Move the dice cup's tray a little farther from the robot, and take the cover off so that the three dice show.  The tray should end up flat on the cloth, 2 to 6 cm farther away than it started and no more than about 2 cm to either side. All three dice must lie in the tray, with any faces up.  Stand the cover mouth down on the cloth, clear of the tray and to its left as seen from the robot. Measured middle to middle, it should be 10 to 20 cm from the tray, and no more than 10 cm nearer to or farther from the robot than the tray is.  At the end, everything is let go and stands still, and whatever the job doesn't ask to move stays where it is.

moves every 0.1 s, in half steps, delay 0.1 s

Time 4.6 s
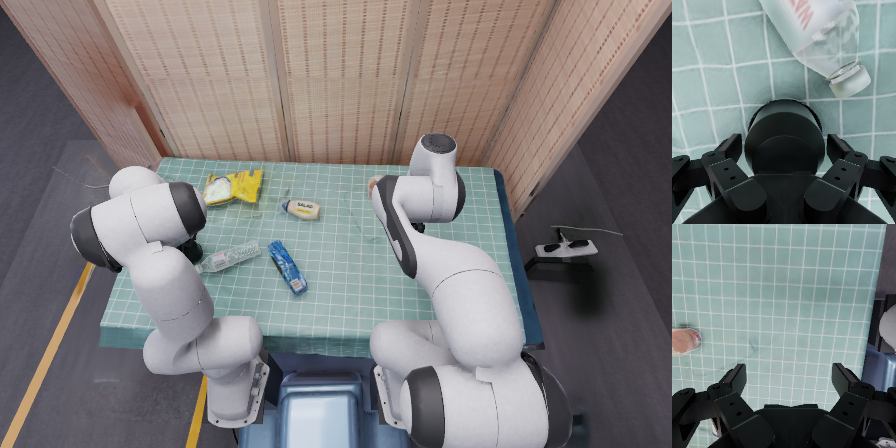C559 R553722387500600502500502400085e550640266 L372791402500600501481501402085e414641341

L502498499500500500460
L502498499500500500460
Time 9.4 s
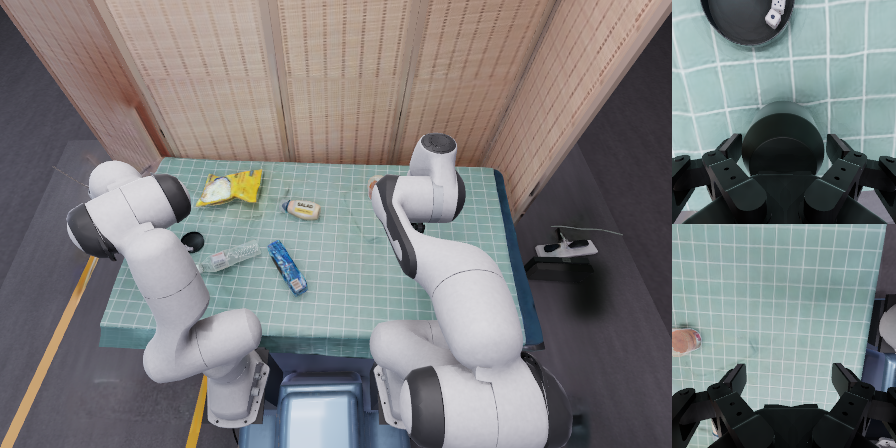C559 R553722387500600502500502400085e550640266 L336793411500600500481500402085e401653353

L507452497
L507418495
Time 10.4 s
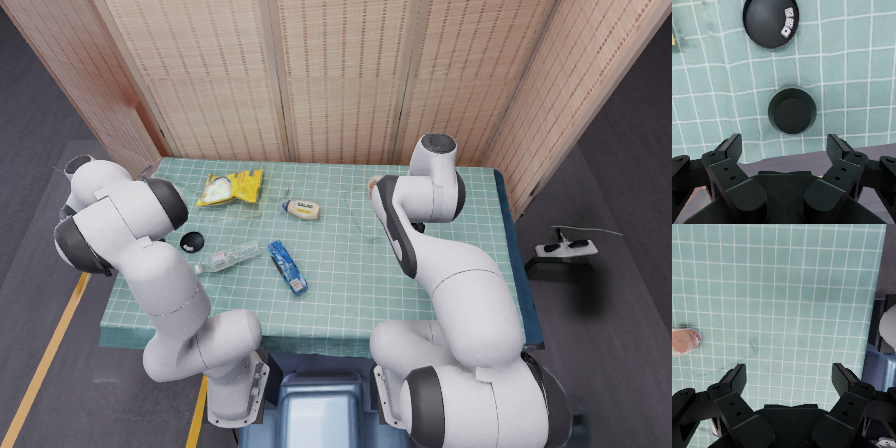C559 R553722387500600502500502400085e550640266 L334770414500600504480504402085e405644342

L520488476493498499500
L518486481495498498500
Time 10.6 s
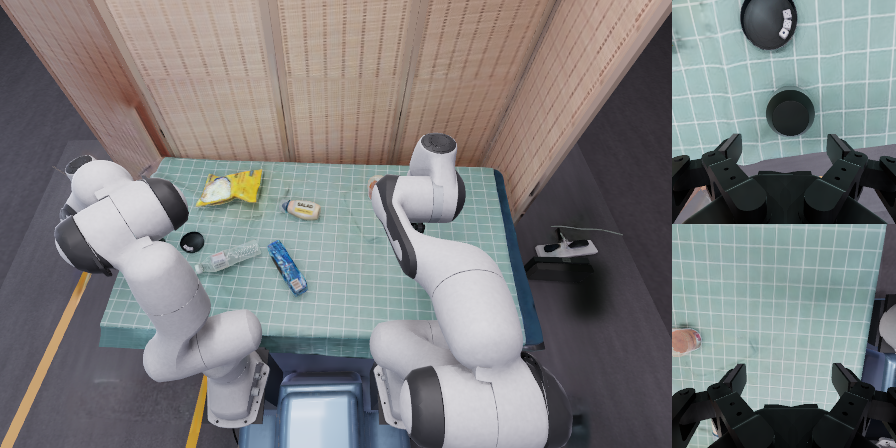C559 R553722387500600502500502400085e550640266 L335770413500600502481502402085e406644342

L514484488
L510486492
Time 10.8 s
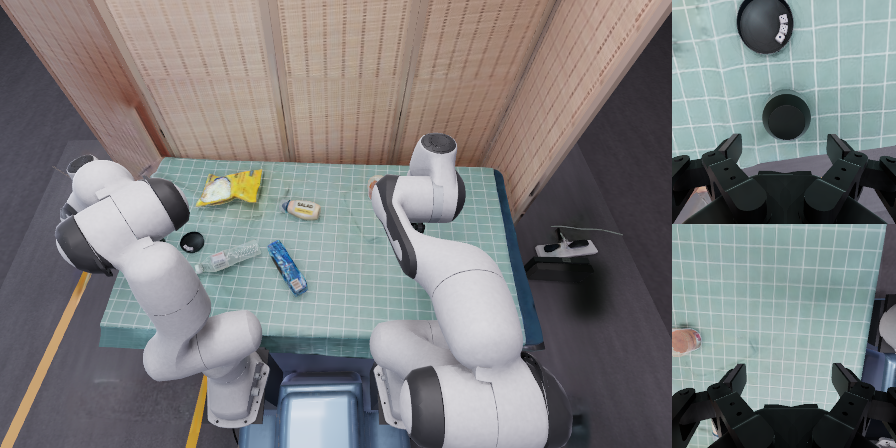C559 R553722387500600502500502400085e550640266 L336769412500600500481500402085e406643341

L504490494
L503496497
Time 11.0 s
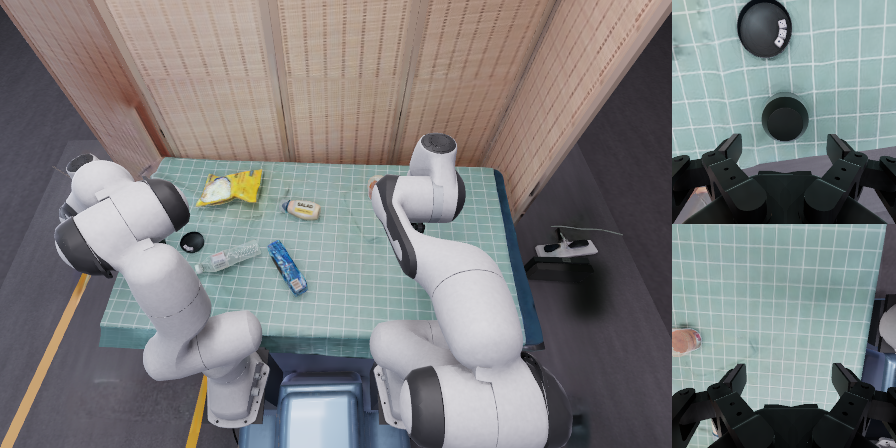C559 R553722387500600502500502400085e550640266 L336768412500600500481500402085e407642340

hold
L498504501
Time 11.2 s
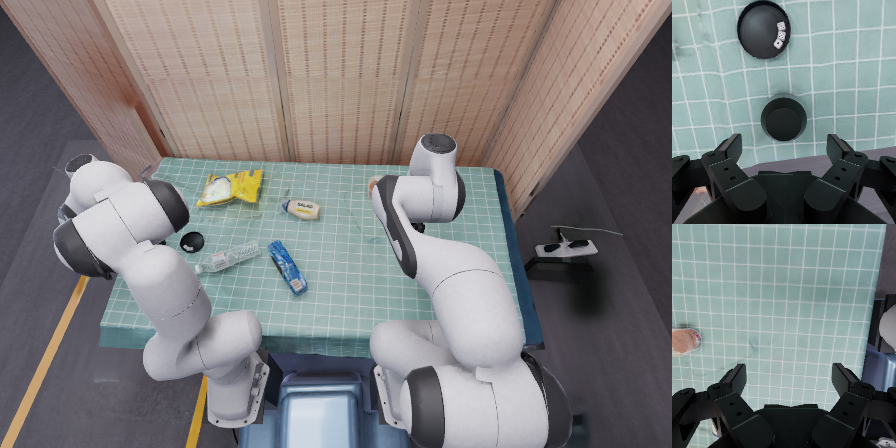C559 R553722387500600502500502400085e550640266 L337768411501600501481501402085e407642340

L499504503
L497504503
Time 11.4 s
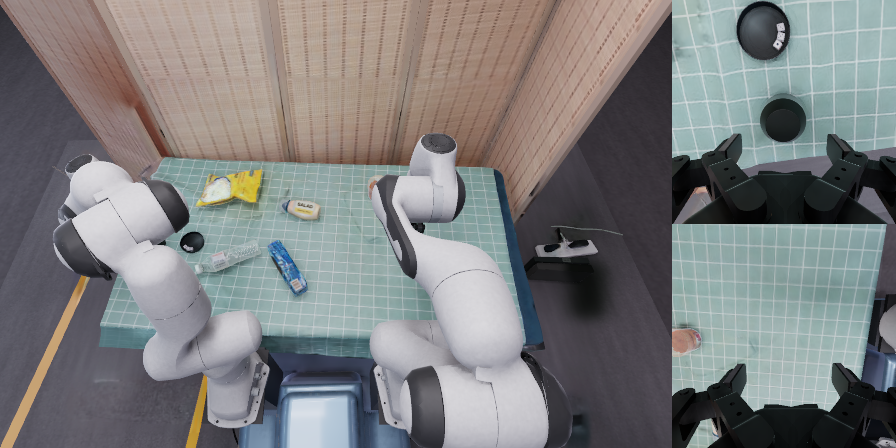C559 R553722387500600502500502400085e550640266 L337768411501600500481501402085e407642339

L497504503
L497504503
L497504503
L497504503
L497504503
L497504503
L497504503
L497502503
L497502503
L498500505
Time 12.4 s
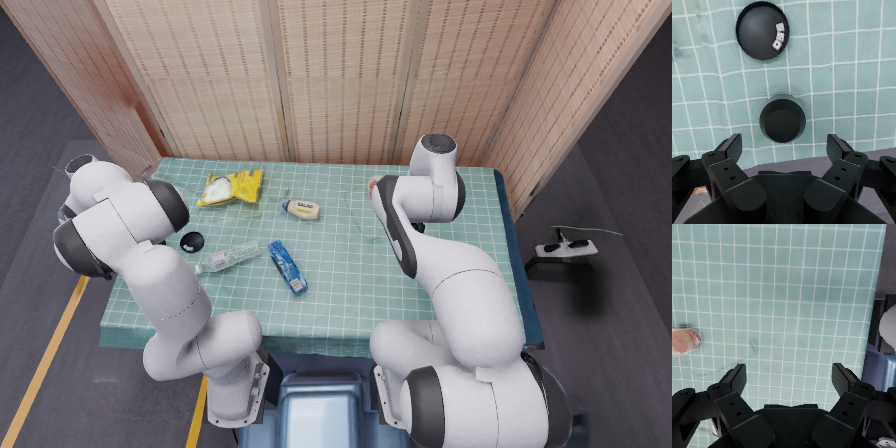C559 R553722387500600502500502400085e550640266 L337768411501600500481500402085e407642340

L496500506
L495500504
L495500504
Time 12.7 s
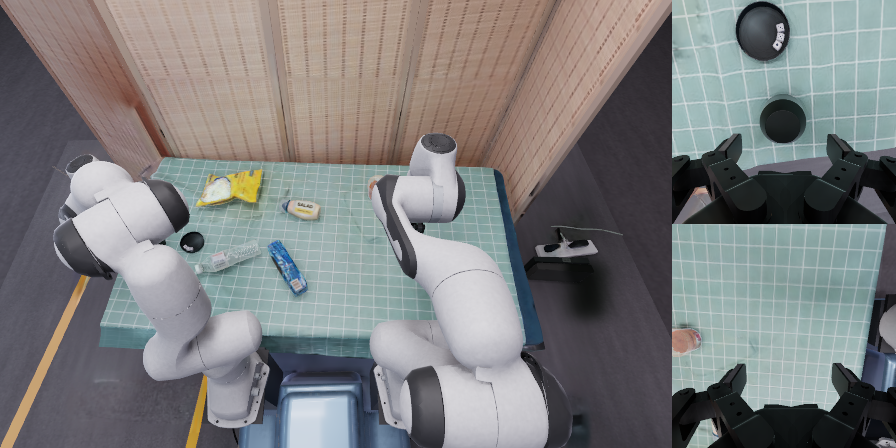C559 R553722387500600502500502400085e550640266 L337768411501600500481500402085e407642340

L497500503
hold
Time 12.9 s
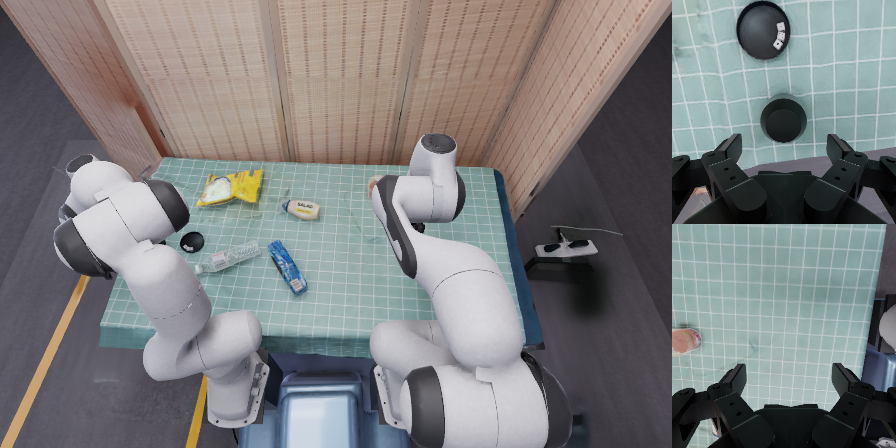C559 R553722387500600502500502400085e550640266 L337768411501600500481500402085e407642340

hold
hold
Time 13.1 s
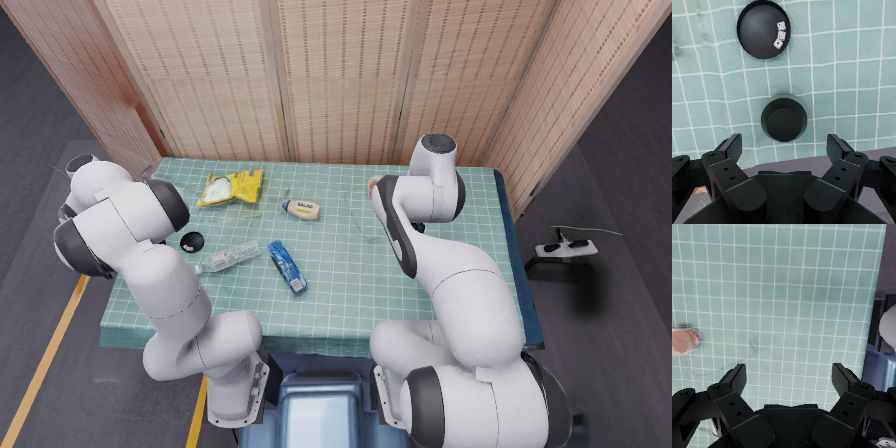C559 R553722387500600502500502400085e550640266 L337768411501600500481500402085e407642340

hold
hold
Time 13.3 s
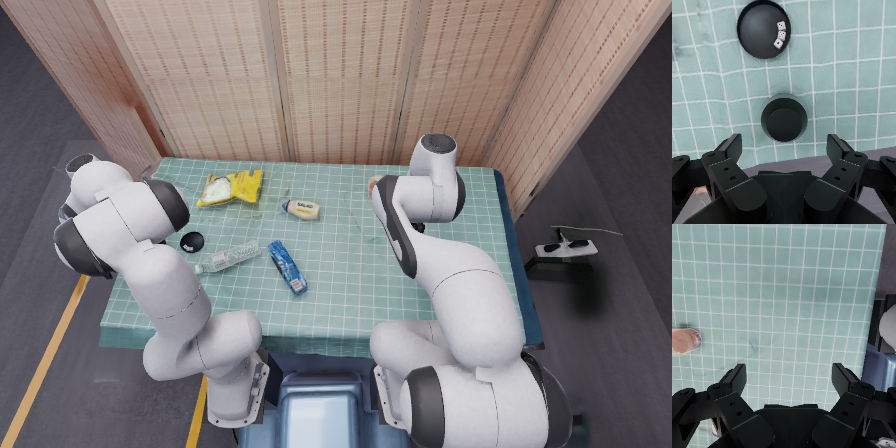C559 R553722387500600502500502400085e550640266 L337768411501600500481500402085e407642340

hold
hold
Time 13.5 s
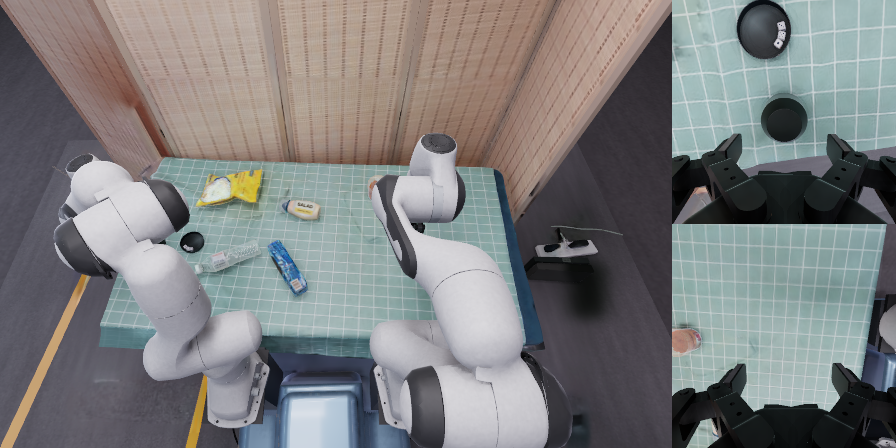C559 R553722387500600502500502400085e550640266 L337768411501600500481500402085e407642340

hold
hold
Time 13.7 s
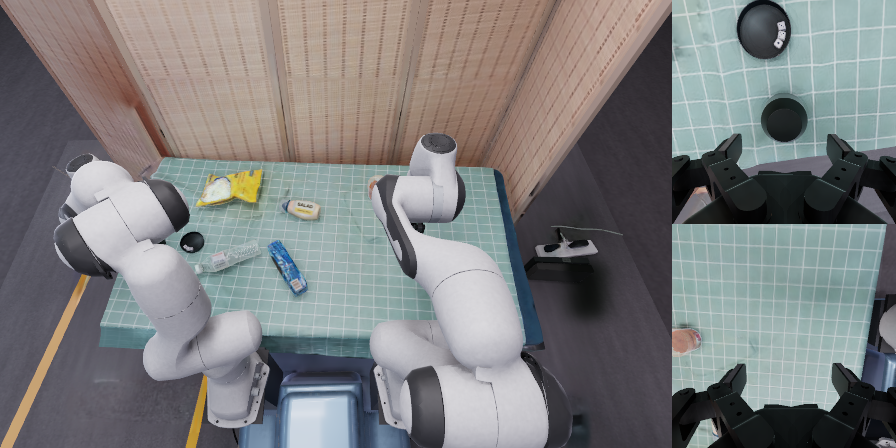C559 R553722387500600502500502400085e550640266 L337768411501600500481500402085e407642340

hold
hold
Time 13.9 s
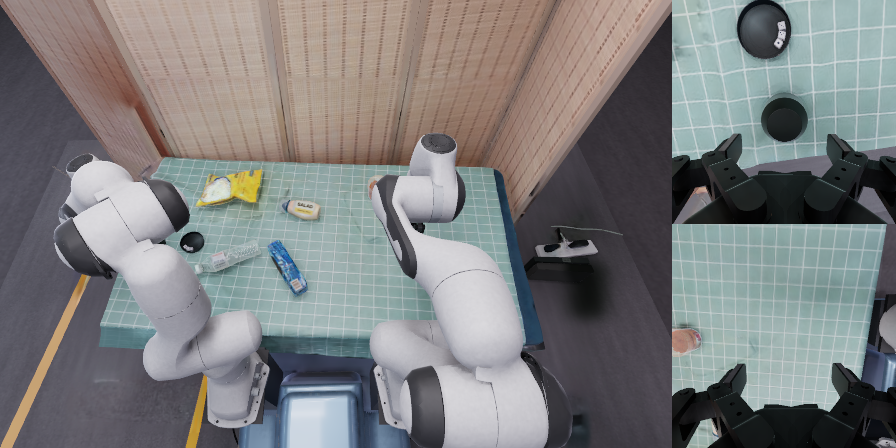C559 R553722387500600502500502400085e550640266 L337768411500600500481500402085e407642340

hold
hold
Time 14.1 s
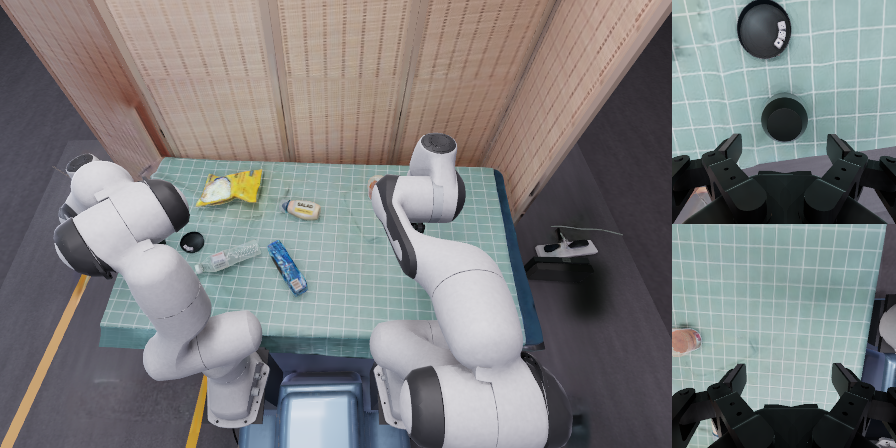C559 R553722387500600502500502400085e550640266 L337768411500600500481500402085e407642340

done
